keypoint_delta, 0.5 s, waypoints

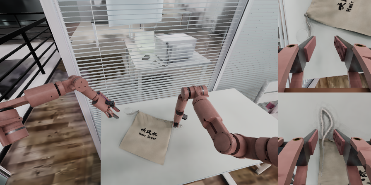R 235 684 564, 8 96 27, -27 28 -92, 33. L -137 607 575, 48 85 19, 1 21 -98, 40. Base. Camera 716, 0 61 79, 100 0 0

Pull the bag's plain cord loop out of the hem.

R500504502499501496501499504 L501500499 B500500500
